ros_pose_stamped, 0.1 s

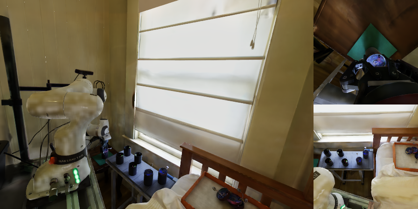R 269 554 -215, 0 0 -100, 58 81 0, 62. Camera -13 -613 556, 59 78 -22, 81 -58 7
pose: {position: {x: 0.2687, y: 0.5543, z: -0.2151}, orientation: {x: 0.305, y: 0.952, z: -0.001, w: 0.002}}
gripper: {position: 0.0617}

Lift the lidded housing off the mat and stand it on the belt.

pose: {position: {x: 0.2685, y: 0.5537, z: -0.2003}, orientation: {x: 0.305, y: 0.952, z: -0.001, w: 0.003}}
gripper: {position: 0.0211}
